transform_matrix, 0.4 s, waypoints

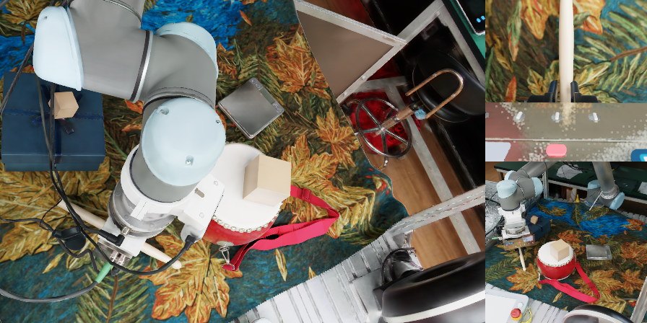R 651 -191 28, 0 0 -100, 68 -74 0, 15. Camera 800 -370 761, -25 51 -83, 38 84 40
matrix: 0.736 0.677 0.004 0.651 0.677 -0.736 -0.001 -0.191 0.003 0.004 -1.000 0.028; gripper: 0.015

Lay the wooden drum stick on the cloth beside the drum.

matrix: 0.733 0.680 -0.002 0.651 0.680 -0.733 0.002 -0.192 0.000 -0.002 -1.000 0.019; gripper: 0.040
